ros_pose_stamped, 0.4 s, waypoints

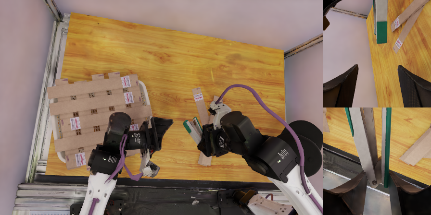R 255 -70 215, 16 28 -95, 21 -95 -24, 30. L 316 64 218, 2 -97 -23, -39 20 -90, 58. Camera 302 198 827, 13 -19 -97, -2 -98 19
right_pose: {position: {x: 0.2547, y: -0.0704, z: 0.2151}, orientation: {x: -0.982, y: -0.096, z: -0.093, w: 0.131}}
right_gripper: {position: 0.0301}
left_pose: {position: {x: 0.3157, y: 0.0642, z: 0.2177}, orientation: {x: 0.165, y: -0.767, z: 0.609, w: 0.115}}
left_gripper: {position: 0.0579}

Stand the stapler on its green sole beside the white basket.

right_pose: {position: {x: 0.2572, y: -0.0579, z: 0.2288}, orientation: {x: -0.974, y: -0.107, z: -0.107, w: 0.166}}
right_gripper: {position: 0.0238}
left_pose: {position: {x: 0.3058, y: 0.0542, z: 0.2222}, orientation: {x: 0.119, y: -0.765, z: 0.616, w: 0.144}}
left_gripper: {position: 0.0581}
